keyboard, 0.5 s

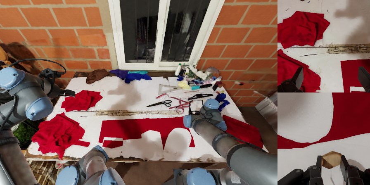R 448 870 416, 0 100 0, 13 0 99, 32. L -435 505 442, -1 87 50, 100 1 -1, 87. Camera 939, -1 74 68, 100 1 0

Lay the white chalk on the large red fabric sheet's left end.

R> a74 r3 w2 x31
